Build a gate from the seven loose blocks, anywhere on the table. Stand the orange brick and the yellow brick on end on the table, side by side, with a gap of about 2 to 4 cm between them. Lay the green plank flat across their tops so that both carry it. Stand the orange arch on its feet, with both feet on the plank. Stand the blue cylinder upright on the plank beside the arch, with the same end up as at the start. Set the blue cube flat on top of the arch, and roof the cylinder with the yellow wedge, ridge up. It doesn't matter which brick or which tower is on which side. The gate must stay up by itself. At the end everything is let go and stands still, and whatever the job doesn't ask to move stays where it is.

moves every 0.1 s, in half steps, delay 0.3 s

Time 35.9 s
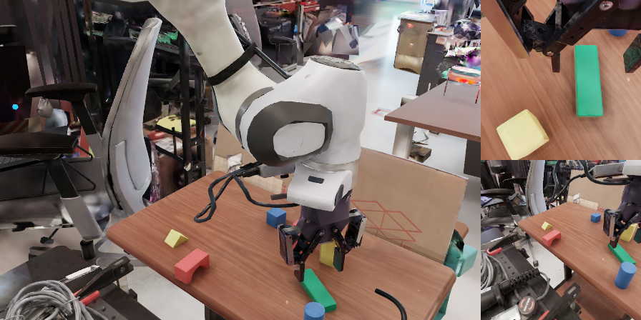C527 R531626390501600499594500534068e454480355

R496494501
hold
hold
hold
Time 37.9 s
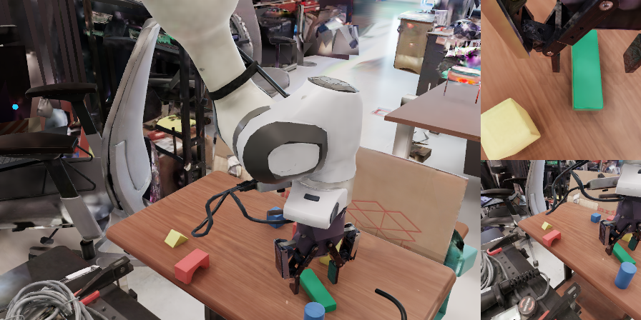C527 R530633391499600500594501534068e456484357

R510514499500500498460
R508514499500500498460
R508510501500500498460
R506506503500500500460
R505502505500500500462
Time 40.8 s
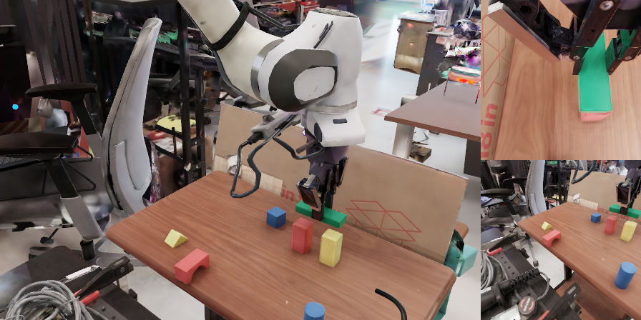C527 R536614418503600503560496580029e454483358

hold
hold
R498498498
R499498496
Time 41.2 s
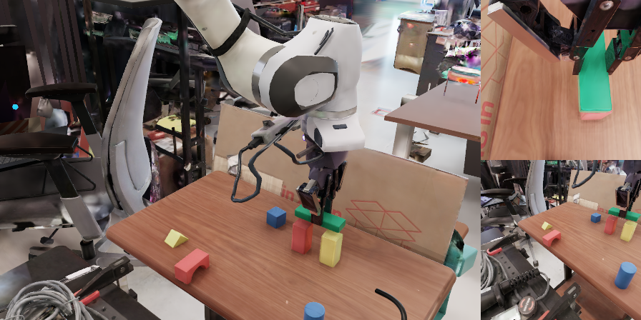C527 R536616418502600503560497580029e455484359

R497498495
R497500495
R499500496
hold
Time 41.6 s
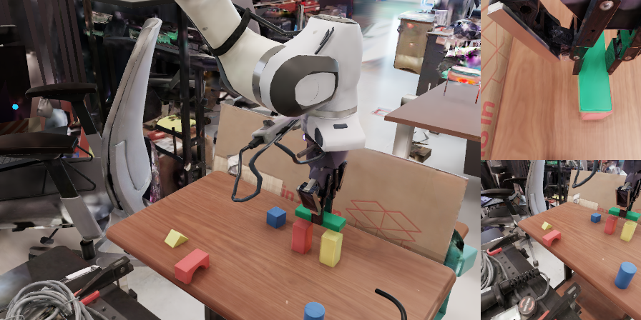C527 R536616418502600503560497580029e455484359

hold
hold
hold
hold
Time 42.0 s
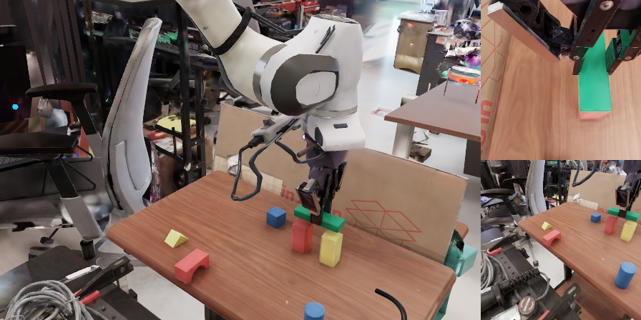C527 R535616418501600502560498580029e455484359

hold
R498504498498500500490
R499510496
R497516493496500501490
R497518492495500503490
R497516493
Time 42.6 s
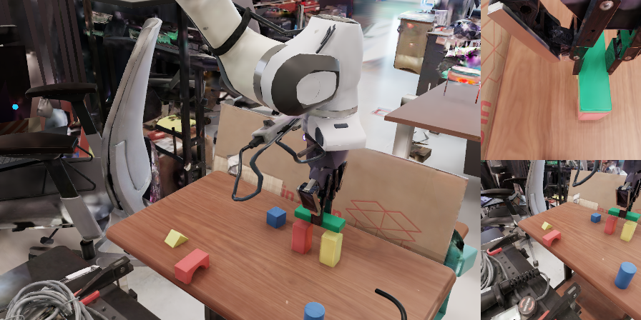C527 R535616417501600501559498581029e455484359

R501510496
R500506498
hold
hold
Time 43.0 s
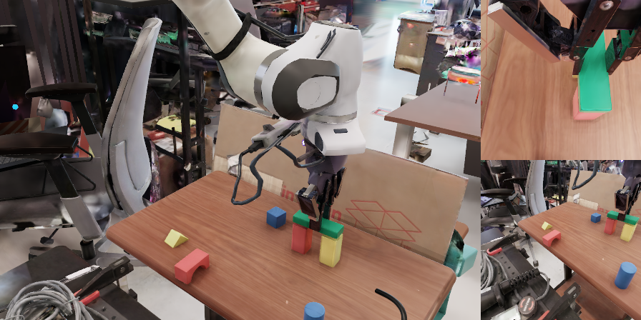C527 R535619416500600499559501581029e455485360

hold
hold
R500500502500500500540
R500500500500500500540
R500500500500500500540
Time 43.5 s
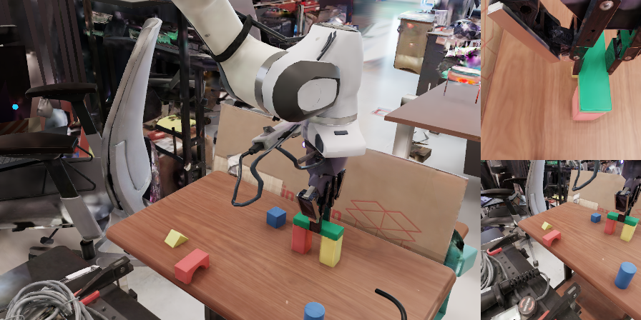C527 R535619416500600499559501581029e456486360

R500500500500500500532
R500478500500500500523
R500458500500500500514
R490434497500494500506
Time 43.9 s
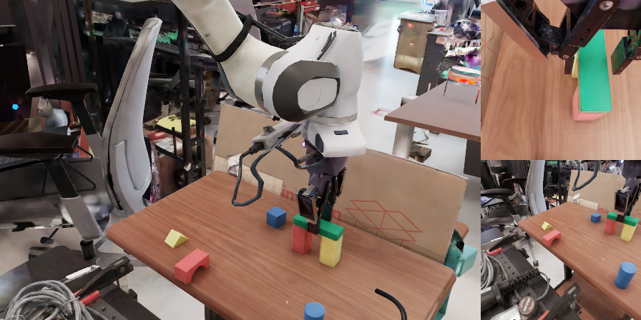C527 R535619416500600499559501581053e456485360

R481412493500488500500
R460428486500474500500
R440450479502462500500
R421480472500452502500
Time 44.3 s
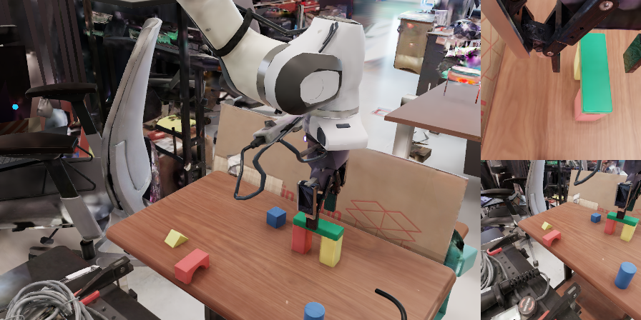C527 R535614417500600499557501582068e455483358

R412500469500448502500
R409506471502446500500
R413506473505446497500
R415504473507444497500
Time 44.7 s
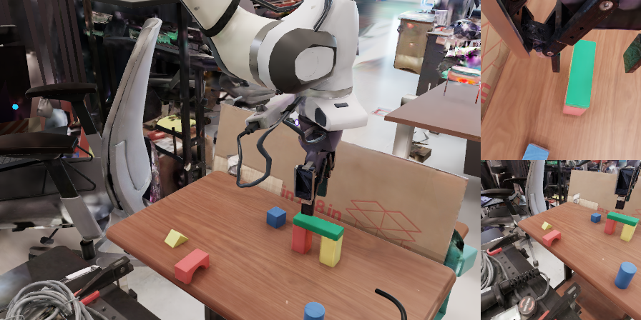C527 R529609415498600498540503592068e452478355

R415500473507444497500
R417498474507444497500
R417498474507444497500
R419498474507444497500
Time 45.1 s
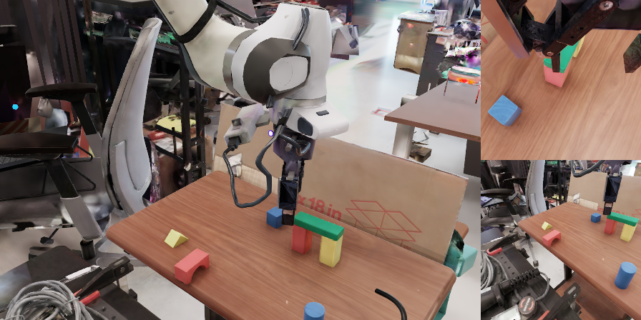C527 R518612413498600497513503599068e449475352

R419498474507444497500
R419498474507444497500
R421498474507444497500
R421500474507444497500
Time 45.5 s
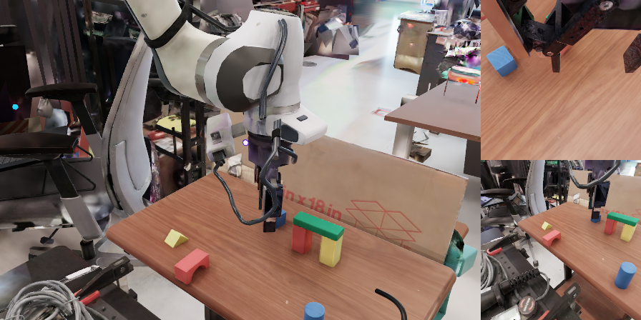C527 R507614411498600497486503599068e446471349

R421500472507446495500
R423500473507446495500
R423498473507444497500
R423498473507444497500
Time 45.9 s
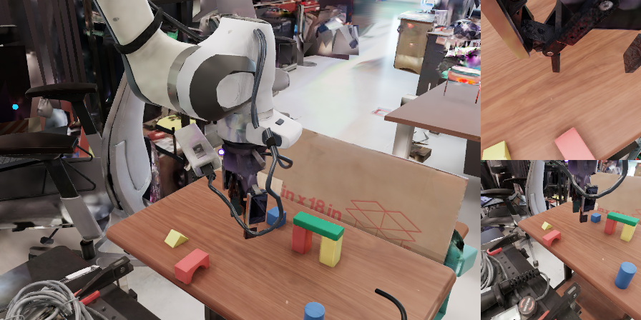C527 R497616408498600497459502591068e444469347

R425496475507446497500
R445492478507460497500
R451494479508464497500
R456494482508468497500
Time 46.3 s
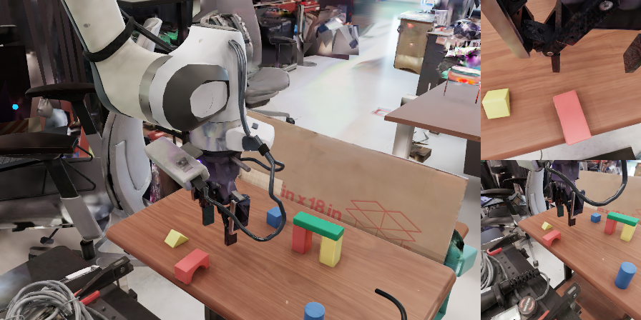C527 R487618406498600497436501577068e442467345

R458496482507470497500
R466494483507476497500
R478498487507484495500
R487502490507490495500
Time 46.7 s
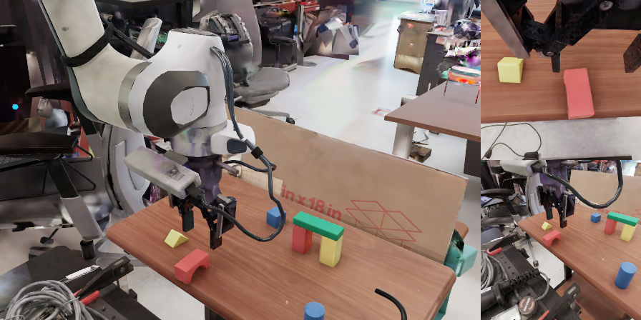C527 R480620404498600497424501565068e440466344

R491506491507494497500
R493510493507496497500
R493514493507496497500
R495516495507496497500
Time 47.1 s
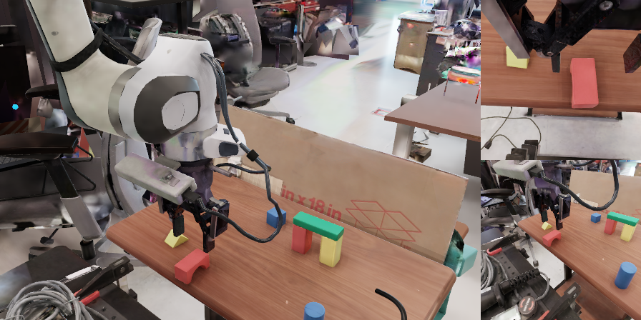C527 R478621403499600497421501561068e440466344

R497514495507498497500
R497508495507498497500
R499504496507498497500
R499502496507498497500
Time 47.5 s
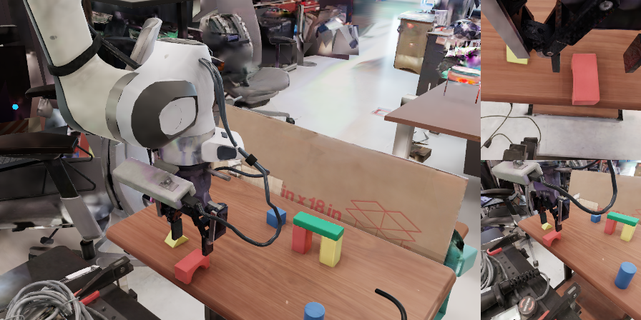C527 R478622403499600498420501560068e440466345

R499500496
R497500495
R497500495
R496498497
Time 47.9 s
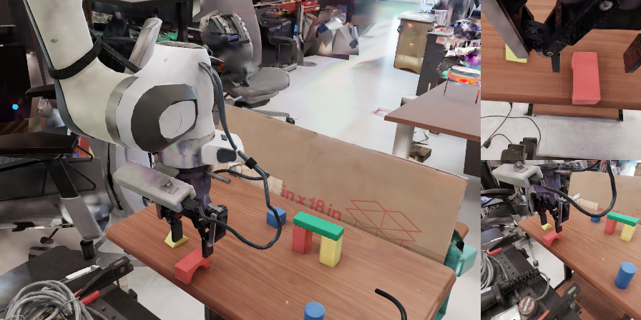C527 R478623403499600498420501560068e441467345

R498496500
R498494500
R498494500
R498494500
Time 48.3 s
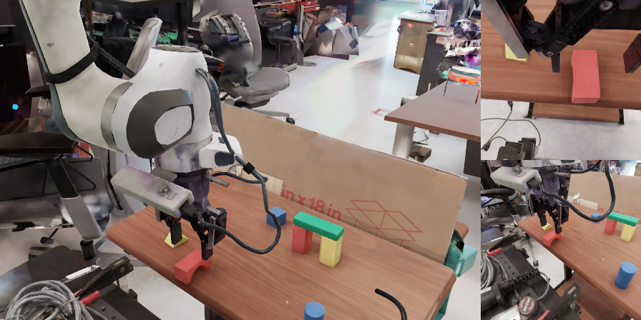C527 R477624403500600500419500559068e441467345

R498494500
R498494500
hold
hold
hold
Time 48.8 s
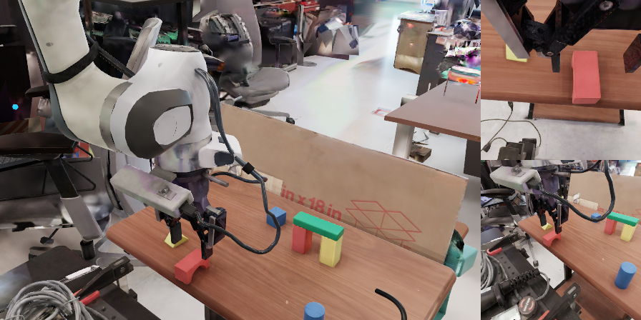C527 R477623403501600501419500559068e441466345

hold
hold
hold
R505524509
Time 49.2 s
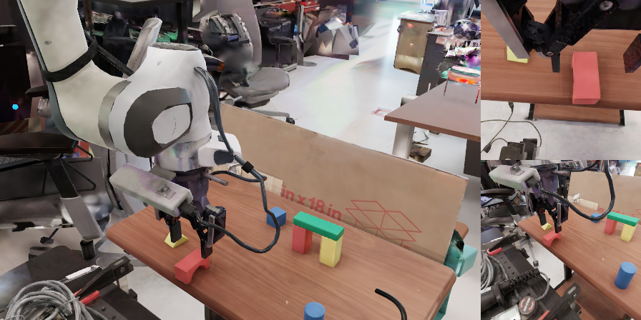C527 R477623403501600501419500559068e441467345

R508546517
R510558518
R511566520
R512558516
R510548512
R509534509
R507524507
